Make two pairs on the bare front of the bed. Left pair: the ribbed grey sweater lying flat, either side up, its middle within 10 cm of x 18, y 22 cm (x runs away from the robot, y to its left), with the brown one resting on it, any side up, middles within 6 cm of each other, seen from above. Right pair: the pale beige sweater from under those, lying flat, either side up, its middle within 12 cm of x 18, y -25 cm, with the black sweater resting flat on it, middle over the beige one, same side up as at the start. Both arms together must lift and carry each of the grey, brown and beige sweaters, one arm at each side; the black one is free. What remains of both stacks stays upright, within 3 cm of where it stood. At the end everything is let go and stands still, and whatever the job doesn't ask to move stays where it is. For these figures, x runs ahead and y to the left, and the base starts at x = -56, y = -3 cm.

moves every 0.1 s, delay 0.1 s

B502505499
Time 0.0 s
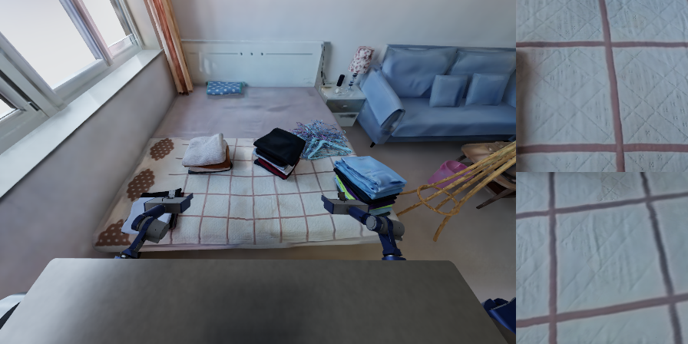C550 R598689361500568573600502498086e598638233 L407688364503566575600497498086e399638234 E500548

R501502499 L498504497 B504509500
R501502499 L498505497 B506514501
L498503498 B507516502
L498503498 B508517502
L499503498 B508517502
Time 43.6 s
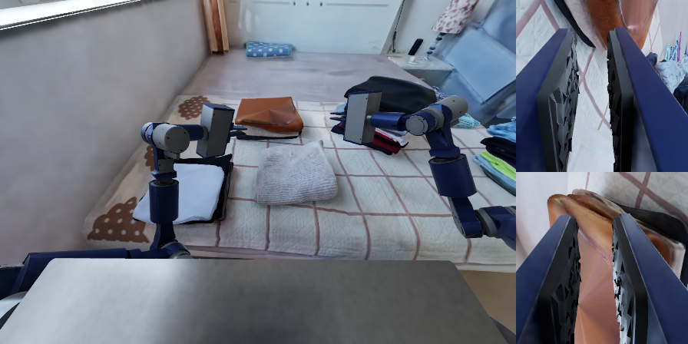C550 R581592401480546587510589455011e639597293 L494597382556545569528411536010e452614280 E500548

R498504512 L493498507
R498503513 L493498507500499500500
R498503513501499500500 L494498507500498500500
R498504513 L493498507
R498505513 L493498507500499500500
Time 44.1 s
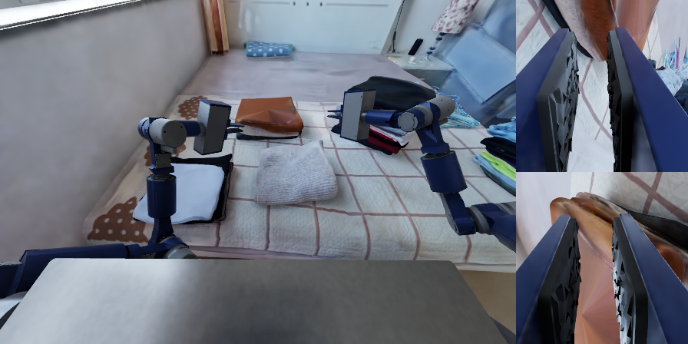C550 R580594408479545587511589456011e636597295 L491596385555546570528411536010e451613282 E500548

R498504513 L493497507500498500500
R498504513 L493497507
R498502509 L496498505
R498502508 L496498505501499500500
R497504511 L494498507
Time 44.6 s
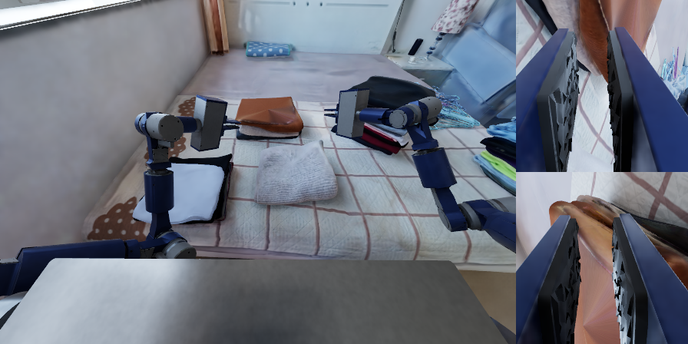C550 R579596414479545587511589456011e632597297 L487595388553545571527411537010e449612285 E500548

R496504513 L493498507500498500500
R496504513 L493498507
R496504513 L493498507
R496504513 L493497507500499500500
R496503512 L493497507
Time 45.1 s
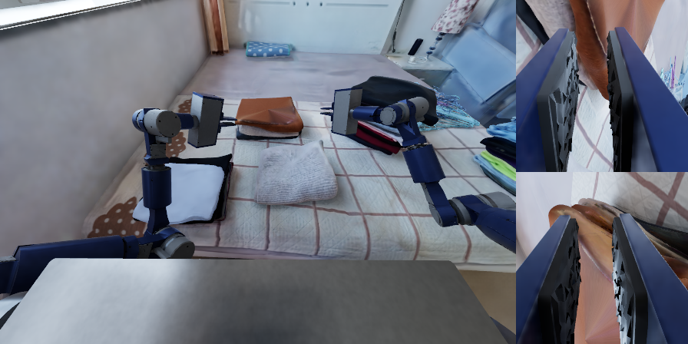C550 R577598421479545587511589456011e628596300 L483594392552546572526411537010e448611287 E500548

R497504512501499500500 L494497507500498500500
R498502508 L496498505
R497502508 L496499504
R495503511 L494499506
R494504512 L493498507501499500500
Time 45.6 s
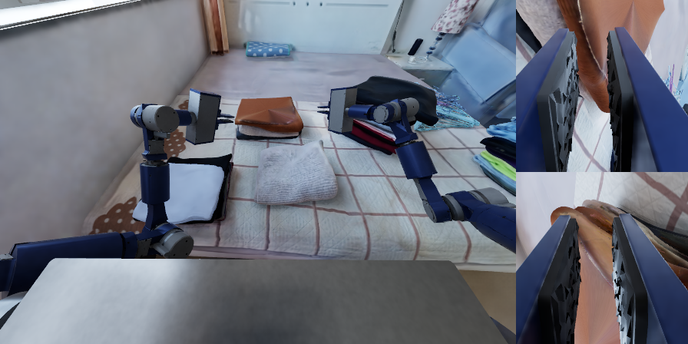C550 R576600426478545587511590457011e624595302 L481593395550546573526411538010e447610289 E500548

R494504512 L494497507501498500500
R495503512 L494498506
R495503513 L493498506500499500500
R494504513 L493498507
R494503512 L494497507500498500500
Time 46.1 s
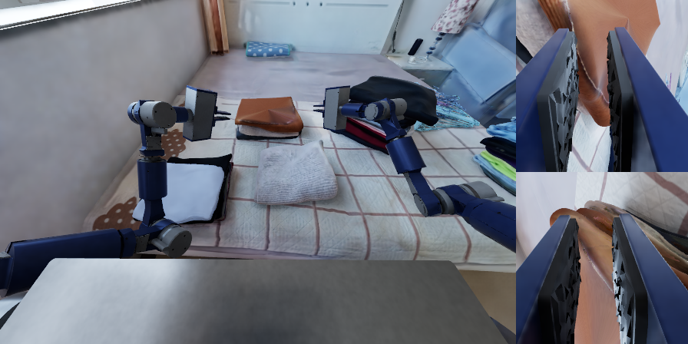C550 R573602434478545587511589457011e619593305 L477592398549546575525411538010e445608291 E500548

R497502507 L496498504
R497502506 L497499504
R496502508 L496499505
R495502509 L495498505
R496502508 L496498504500499500500
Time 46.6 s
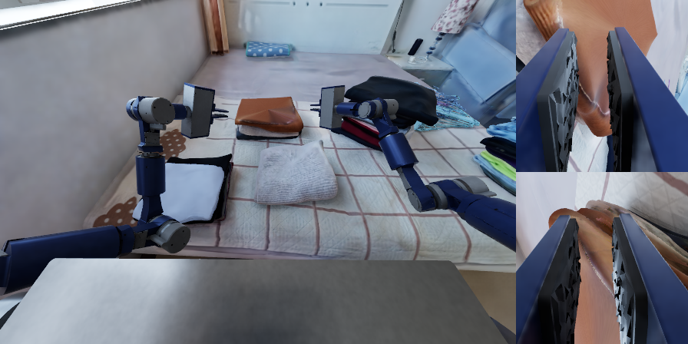C550 R571604438478545587512589457011e614591307 L475591401547546575524411539010e444607293 E500548

R497502507 L496498504
R497502506 L496499503
R497501506 L497499503
R497501505 L498499503500499500500
R497501505 L498499503
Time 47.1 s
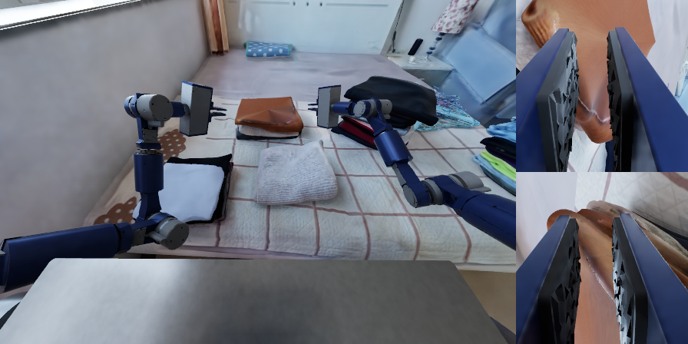C550 R569605441478545587512589457011e611589309 L473591403546546576524411539010e443606294 E500548

R498501505501499501500 L498499502
R498501504 L498499502
R498502503 L498499502
R498501503 L498499502501499500500
R498500504 L498500502
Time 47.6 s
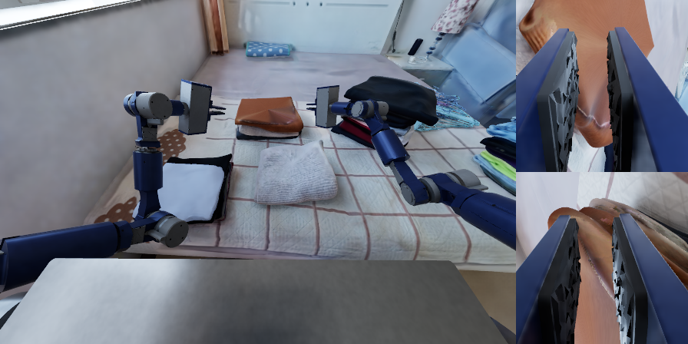C550 R568605443477544587512590458011e609588310 L472590404546545577523411539010e442606295 E500548

R498501504 L498500502
R498501504 L498499503
R498501504 L498499502
R498501504 L498499502
R498501504 L498499502500499500500
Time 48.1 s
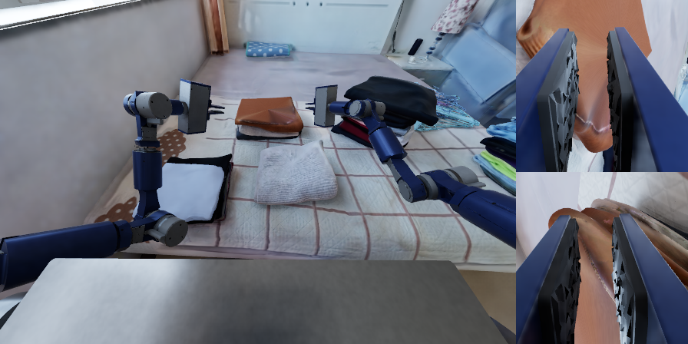C550 R567606446477544587512590458011e607586311 L471590405545545577523411539010e442606295 E500548

R499501502 L498499502
hold
hold
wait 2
L501501502e500499501
L505503510499498500500e497498504
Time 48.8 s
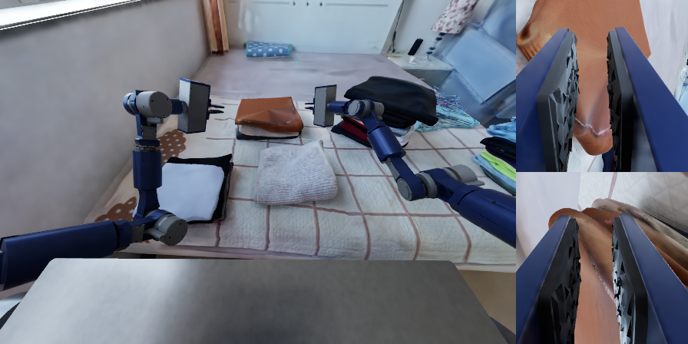C550 R567606446477544587512590458011e606585311 L471590406545545577523411539010e441605296 E500548

L510504519498495499500e494495507
L513507526498494499500e492492510
L513510531499493500500e490490512
L512513533500492501500e489489513
L509515534501492501500e488487513
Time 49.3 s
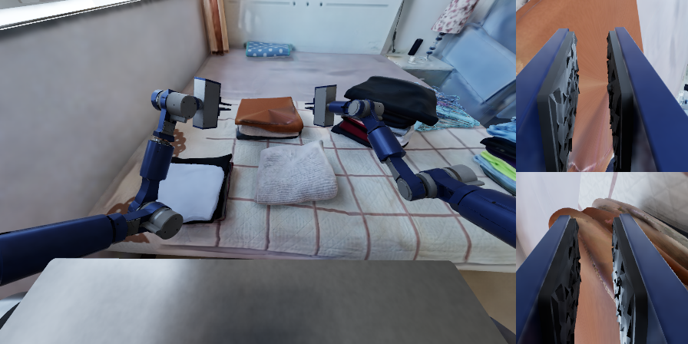C550 R567606446477544587512590458011e606585311 L478595420536547581516412545010e437600301 E500548

L505517533501492501500e488486513
L500519530501492501500e488486512
L496517526502494501500e489488511
L493515522502495502500e491489509
L493512516502496501500e494491506
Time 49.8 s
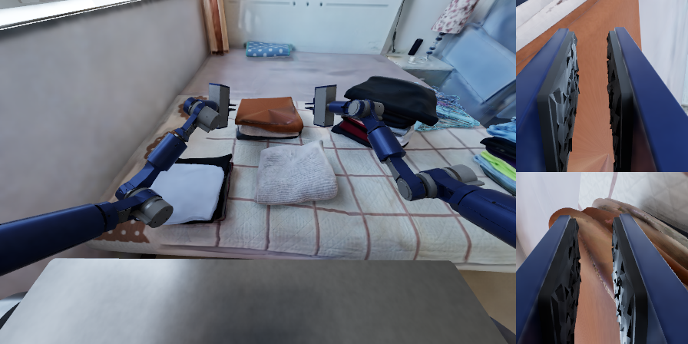C550 R567606446477544587512590458011e606585311 L478605435524546586511411545010e432594307 E500548

L496506509e496496503
L498502503e499498502
hold
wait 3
R499506500 L500504500
R499512500 L501509500
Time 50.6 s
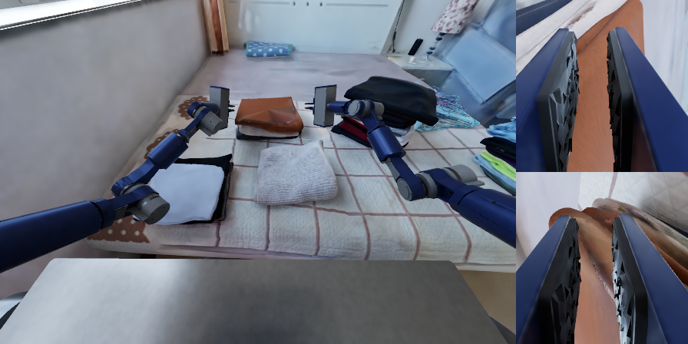C550 R567606446477543587511590458011e606586311 L477606438523545587510410543010e430593308 E500548

R499514500 L501510499
R499515500 L500510499
R498515500 L500510499
R498513500 L501509499
R498512500 L502509500
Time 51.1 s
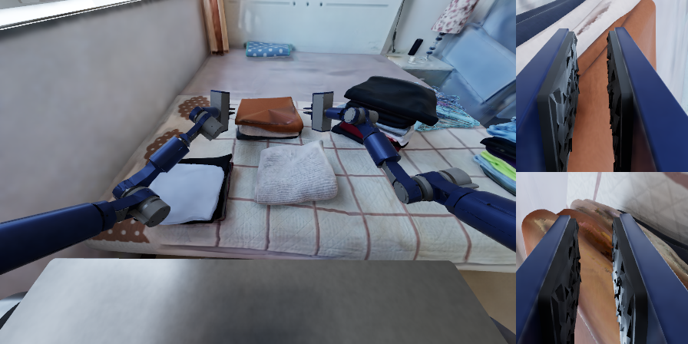C550 R566614446477544587512590458011e605588310 L476611438522544587510410543010e430594307 E500548

R497512500 L502508500500499500500
R497512500 L503507500
R497510500 L503507500
R497509499 L502506500
R498508499500499500500 L502505500
